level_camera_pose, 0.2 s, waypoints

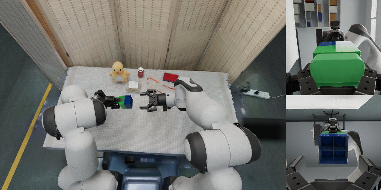R -7 873 455, -99 17 1, -1 0 -100, 85. L -126 893 454, 99 -17 -2, -17 -99 1, 60. Camera 1147, 1 87 49, 100 -1 0
R498718364401517501499500400085 L469723364599483498483401501060

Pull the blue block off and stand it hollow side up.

R497719364401517501498499400085 L469723364599483498483401500020
